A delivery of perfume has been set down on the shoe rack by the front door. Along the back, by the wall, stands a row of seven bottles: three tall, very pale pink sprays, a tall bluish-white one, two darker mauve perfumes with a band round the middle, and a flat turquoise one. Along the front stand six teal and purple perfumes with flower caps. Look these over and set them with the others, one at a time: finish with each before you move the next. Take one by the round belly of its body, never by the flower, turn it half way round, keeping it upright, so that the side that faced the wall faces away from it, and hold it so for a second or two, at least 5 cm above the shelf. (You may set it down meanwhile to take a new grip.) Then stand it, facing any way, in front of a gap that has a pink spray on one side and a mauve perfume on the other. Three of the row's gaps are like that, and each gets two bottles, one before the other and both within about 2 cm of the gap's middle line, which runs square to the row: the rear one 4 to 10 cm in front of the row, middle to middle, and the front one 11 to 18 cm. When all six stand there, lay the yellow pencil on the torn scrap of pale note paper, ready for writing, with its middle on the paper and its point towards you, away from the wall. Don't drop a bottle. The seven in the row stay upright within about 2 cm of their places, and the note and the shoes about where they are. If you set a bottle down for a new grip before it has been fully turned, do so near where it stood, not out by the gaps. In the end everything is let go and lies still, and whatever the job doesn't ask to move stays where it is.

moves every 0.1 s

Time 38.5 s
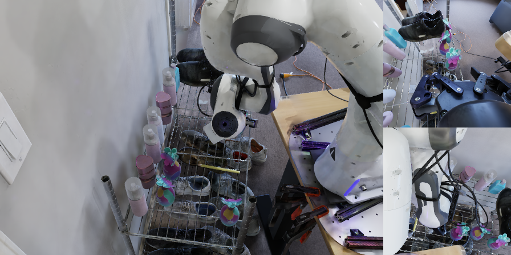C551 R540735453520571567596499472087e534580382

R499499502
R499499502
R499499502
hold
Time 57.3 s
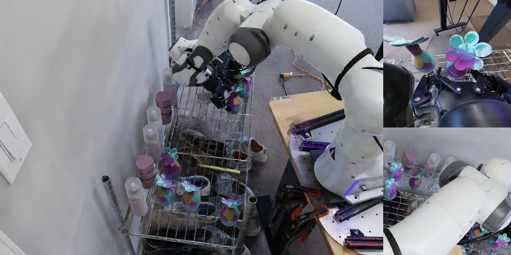C551 R543760494567571480474499404087e547631436

R504502497
R504502497
R504502497
R503502497
R502501498
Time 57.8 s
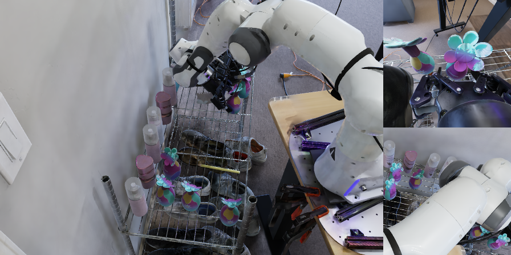C551 R544761494568571480472500404087e547631436

hold
hold
hold
hold
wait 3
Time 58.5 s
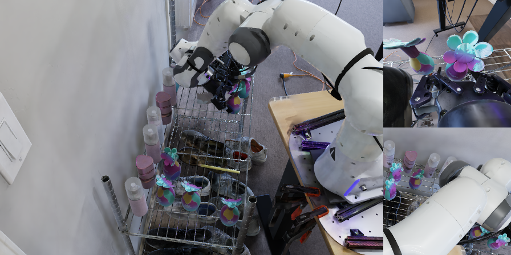C551 R544761493568571480472500404087e547631436

hold
hold
hold
hold
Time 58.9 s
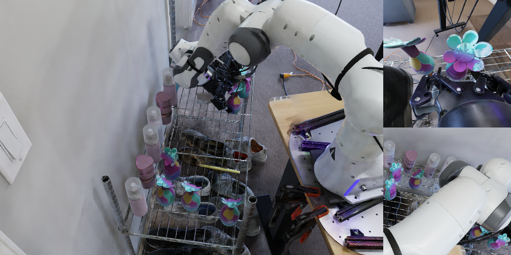C551 R544761494568571481472501404087e547631436

hold
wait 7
R501499499499500500460
R501499499499500500460
R501499499499500500460
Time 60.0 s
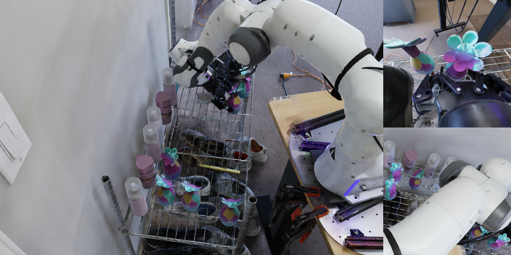C551 R544761494568571481472501404076e547630436

R501499499499500500460
R501499499499500500460
R500499499499500500460
R500490499499500500460
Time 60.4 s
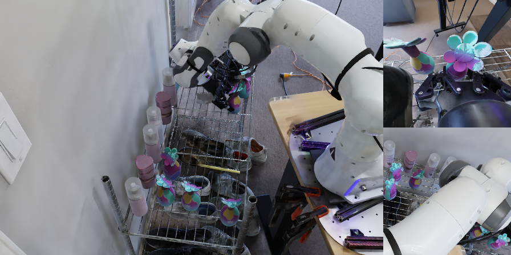C551 R544761494568571481472500404062e547630436

R500480499499500500460
R497463497499503500490
R493449496499505500490
R479447486499513499490
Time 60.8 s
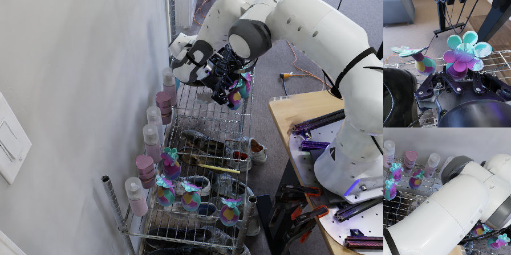C551 R542753494567571479470500405062e547625436

R466451476499522499490
R450466465499534500490
R439480461499542501490
R440492466499548501490
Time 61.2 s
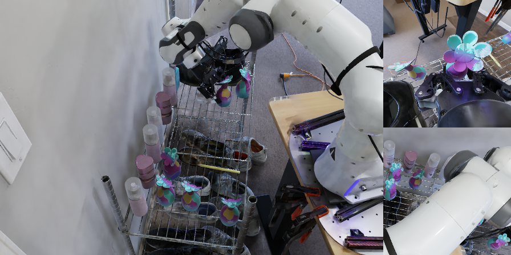C551 R529741483558571459441501419062e547620436

R445500472499550501490
R456507481499551500490
R465509487498552500490
R472507491498552500490
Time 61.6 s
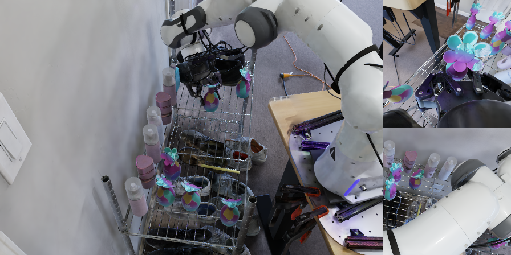C551 R517741476530571436409501458062e553622441

R474506494499552501490
R475504494499553501490
R476499492499553500490
R477494491499553500490
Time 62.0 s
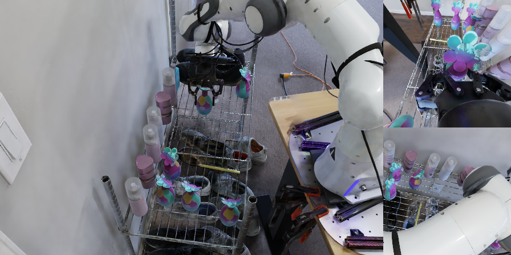C551 R510745476493571430400499510062e559617445

R479492491499552499490
R482490492499552499490
R486489494499553499490
R490489498499553499490
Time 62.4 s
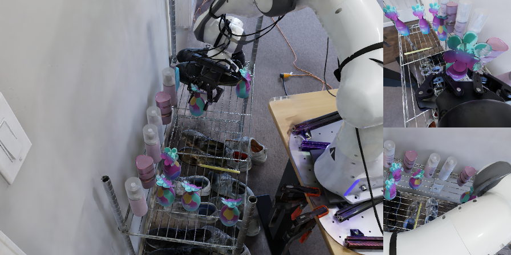C551 R503745475458570443418499558062e564605446

R495488502499553498490
R498488506499553498490
R500487509499553498490
R501488511500551499490
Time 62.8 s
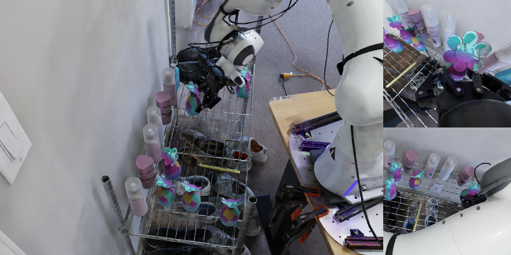C551 R499743475435570471460501592062e568595445

R502489513501549499490
R504491514501544499490
R504493515501540499490
R504494516502533499490
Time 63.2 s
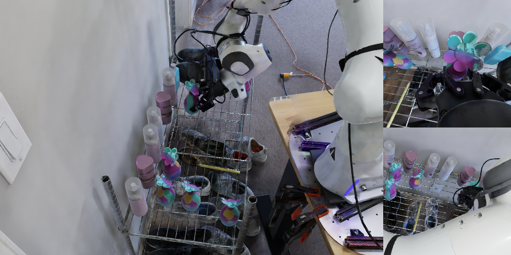C551 R498741476429570501504502600062e570590443

R504495517502528499490
R504496517502521499490
R503497516503515498490
R503498515503510498490
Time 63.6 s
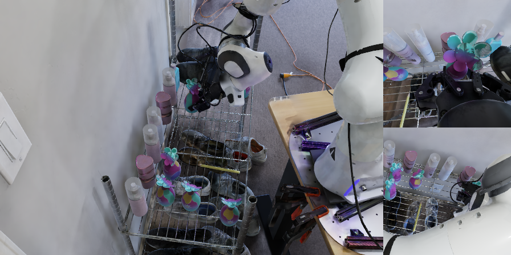C551 R498741477430570515523503597062e569589442

R502498514503506498490
R503498514503504498490
R504498515503504498490
R504499515503504498490
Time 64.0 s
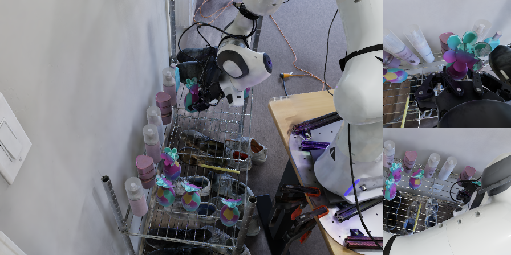C551 R499740477431570517526503597062e569588442

R503499513503503498490
R501500509
R499501506
R498502503
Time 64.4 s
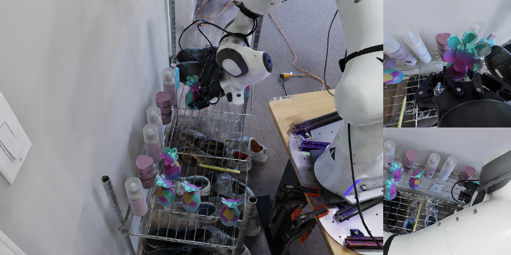C551 R499739480432571520528500596062e568588441

R499502502
R500502501
R500503501
R500503500
R500503500
R500503500
R500503500
R500503500
R500502500
hold
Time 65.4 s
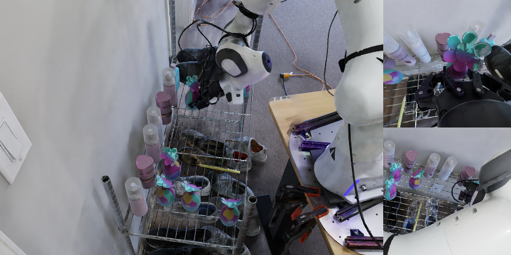C551 R499740480433571520528500596062e567588441

hold
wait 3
R497500503500496501490
R494500507500493501490
R489503512500487501490
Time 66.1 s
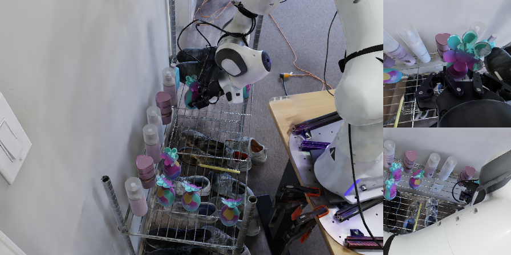C551 R498740481432571518524498597062e567589441

R485505516498484501490
R484510516497484500490
R483514515497486500490
R486528509497490500490
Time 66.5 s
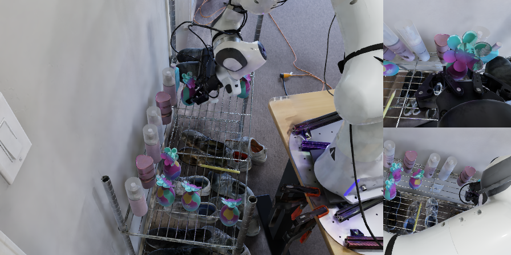C551 R494742487429570507507497600062e568594444

R489541505497493500490
R493546500496496500490
R495547498496497500490
R495538498496498500490
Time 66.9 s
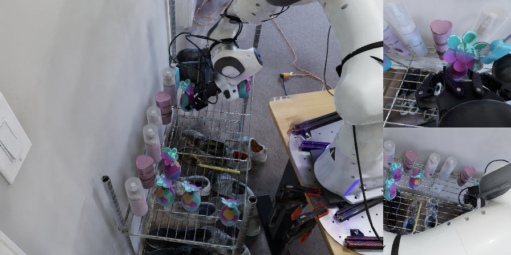C551 R494753488430571504504498600062e566604447

R494529498497498501490
R493519498498498501490
R493513497498498501490
R494508497498498501490
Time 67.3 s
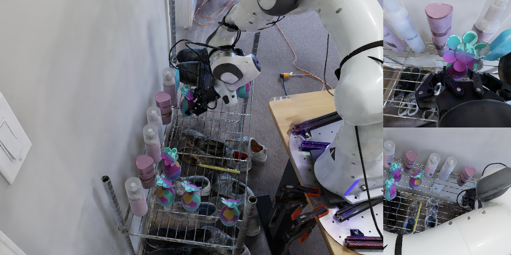C551 R493760489430571504504498600062e565610448

R495506496498498501490
R496504496498498501490
R496503495498498501490
R497502495498498501490
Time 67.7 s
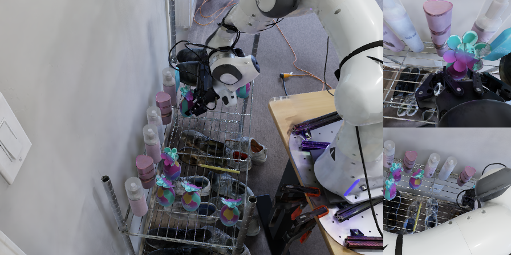C551 R493761489430571504504498600062e565612448

R497501494497498501490
R497501494497498501525
R497500494497498501525
R497500494497499501525
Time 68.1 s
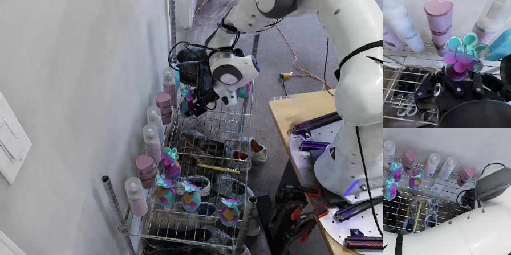C551 R492761489430571503503498600072e564612448

R498500495498499501519
R500501496499499500511
R502501498
R502501499
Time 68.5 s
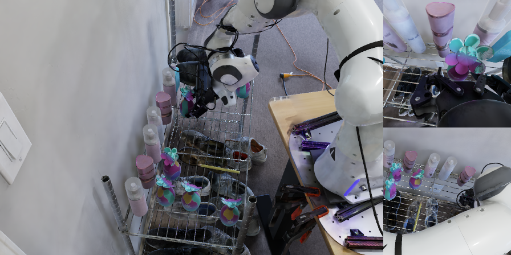C551 R492761488429571501502500600087e564612447

R502501499
hold
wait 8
R504491500
R509484500
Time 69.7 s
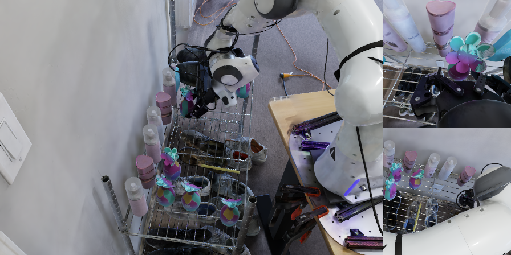C551 R492761487429571501502500600087e564611447

R518468498
R527453497500498501500
R534444491500494501500
R539440484500489501500
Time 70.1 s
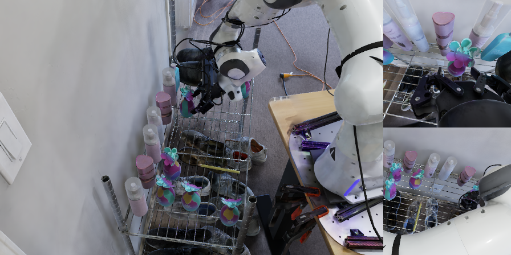C551 R498753487429571499498499600087e567603447

R542446470499481500500
R543453458499474500500
R541463449499466500500
R538471446499460500500
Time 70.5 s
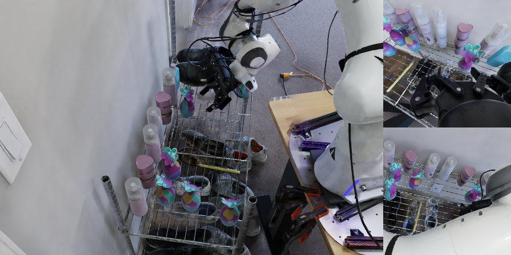C551 R511742476432570477468500595087e572591445

R532478451500457499500
R526482458500456499500
R517486469501455499500
R510488479502454500500
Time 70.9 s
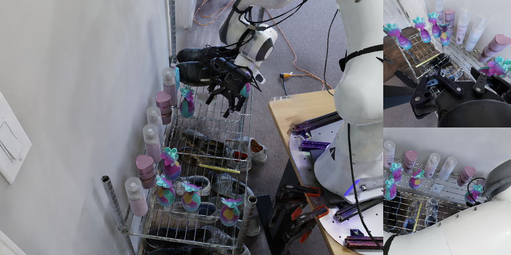C551 R520738461451569447428502569087e571588443

R503490493503453500500
R499493504503453501500
R497497513503452502500
R497502519502452502500
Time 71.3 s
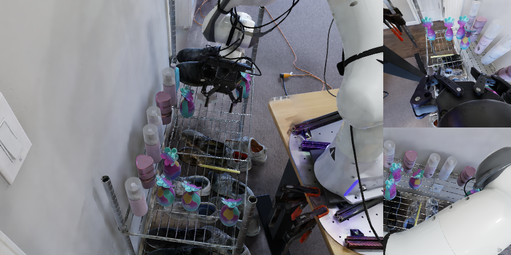C551 R523733458482570431404503527087e565590440

R499506525501451503500
R502508528501451503500
R505509532500451504500
R507509534500451504500
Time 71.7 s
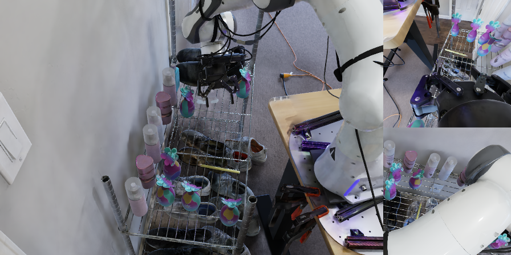C551 R526733464518570431402503478087e557599440

R508508535499450504500
R509507536499450504500
R509506536499450504500
R508505535499450503500
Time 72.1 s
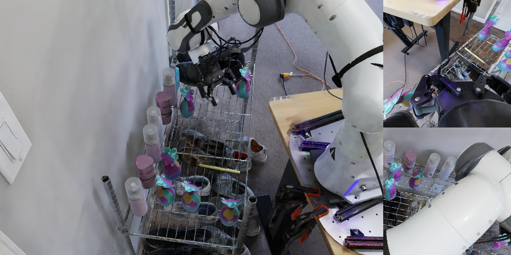C551 R532734472549570448425503434087e551605437

R508503534498450503500
R507502533498450503500
R505504533498449504500
R506504531497449504500
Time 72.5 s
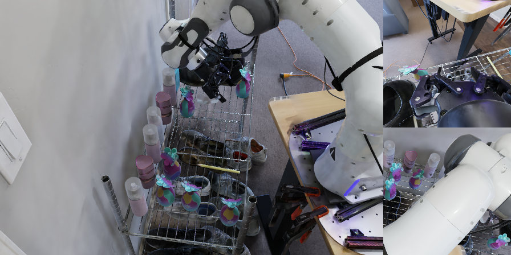C551 R537735483569568478466504406087e545605431

R507501527496449504500
R508497525496450504500
R508494522496450504500
R508492520495450504500
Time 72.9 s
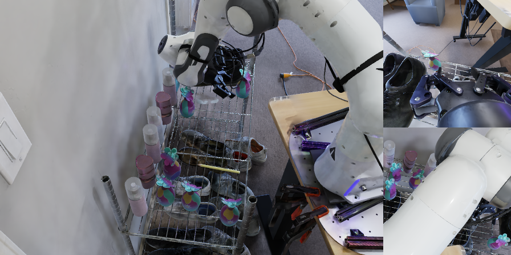C551 R540736492573568510510503401087e542601426

R508492517494449503500
R508492515494450503500
R507493511494453503500
R506493508493456503500
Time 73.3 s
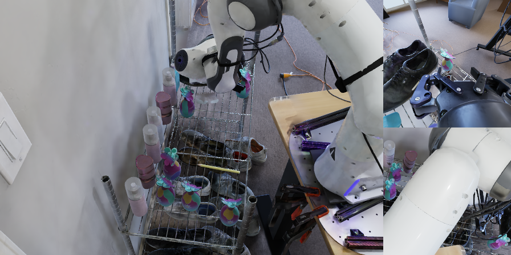C551 R545736503558567547562501422087e542593421

R503494504494464503500
R499495500495471503500
R495496497496479503500
R491497495497485504500
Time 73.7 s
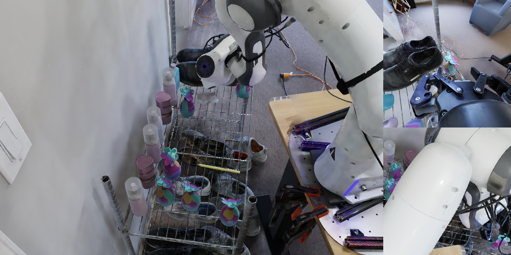C551 R549735506542568560582498443087e541590418

R488498493497491504500
R487499493497495504500
R487499493497497504500
R487499493497498504500
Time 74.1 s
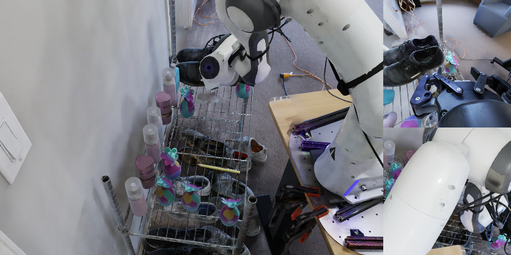C551 R549735506539569561585498447087e541589417

R488499494498498504500
R491498495498499503500
R494498496
R497498498
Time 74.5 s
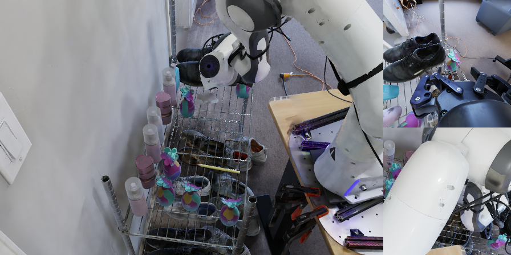C551 R546734505537571561586500448087e541589417

hold
hold
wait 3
R503510504
R506518508
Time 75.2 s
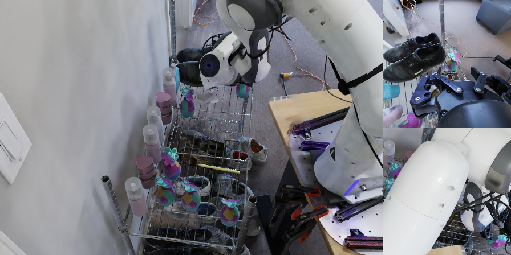C551 R546734504536571560586500448087e541589417

R512537518
R516554527
R516565534
R515570536
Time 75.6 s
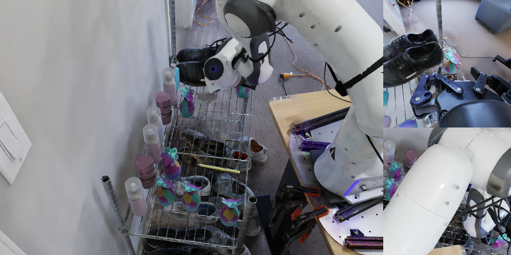C551 R552744509538571559585498447087e541597422

R510563532
R504554527
R499541520
R496532516
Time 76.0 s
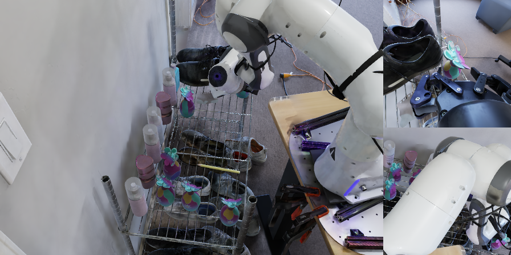C551 R555756515538571559585498447087e540610427

R495524512
R496520510
R496517507
R497516505
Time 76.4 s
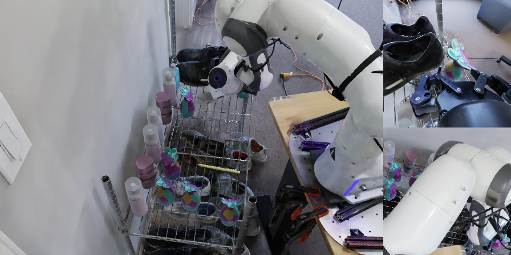C551 R555758517538571560585498448087e540613428

R497515504
R498514504
R498514504
R498513503
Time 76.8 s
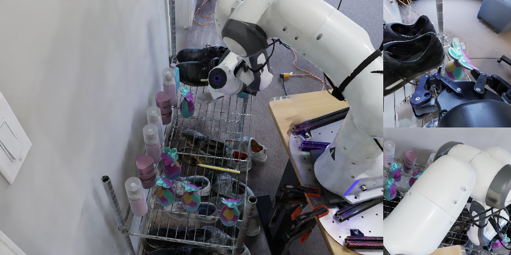C551 R555759517537571560585499448087e541614428

R499512503
R499509502
R499505502
R498501501
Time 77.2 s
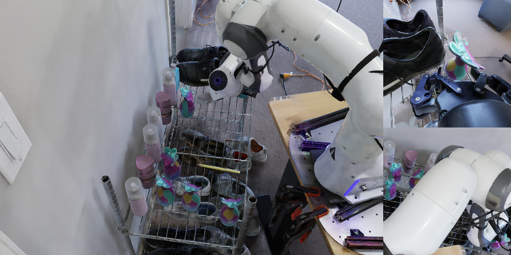C551 R555762518537571560585500448087e541616430

R499498500
R499497499
R500497499
R501498499
R501498499
R501498499
R501498499
R501498499
R501498499
R501498499
R501498499
R501498499
R501498499
R501498499
R501498499
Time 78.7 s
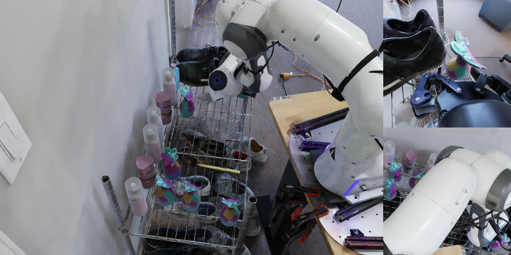C551 R554762518536571560586500448087e541617430

R500497499500500499460
R500497499500500499460
R500498499500500499460
R500499499500500499460
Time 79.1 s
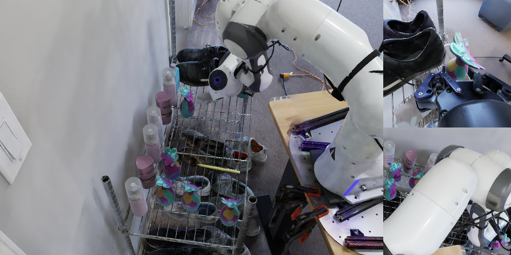C551 R554761518537571560585500448065e541616430

R500500499500500499460
R500500500500500499460
R500491500500500499460
R500482500500500499460
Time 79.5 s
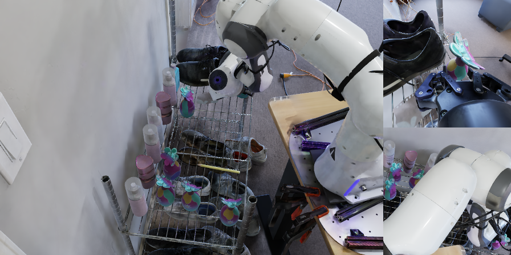C551 R554761518537571560585500448063e541615429

R498465498500502499490
R497449497500505499490
R495447490501514499490
R494450482501523499490
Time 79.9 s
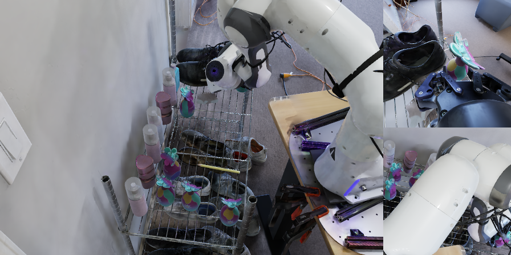C551 R553751517540571558581501442063e542606428

R491464470500533499490
R489476461498541499490
R488486458497545499490
R487492460497547500490
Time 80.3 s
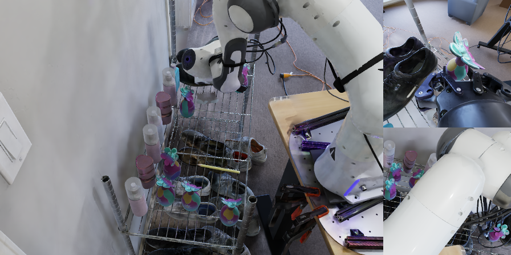C551 R548742505561570538552501414063e544598426

R485497465498548500490
R484500467498549501490
R482503468499550501490
R481507468500551501490
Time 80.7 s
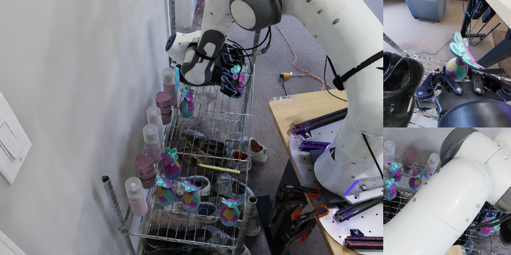C551 R544738492571571503506499400063e545600429

R480511467501551500490
R478512466501552499490
R476512465501552499490
R475512465501552499490
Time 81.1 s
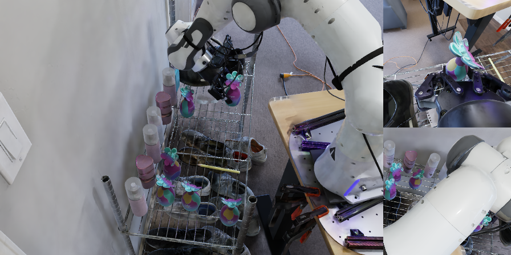C551 R540738481565571473463499407063e547605433

R475510465501552499490
R475509464500552499490
R475507463499552498490
R475505462499552498490
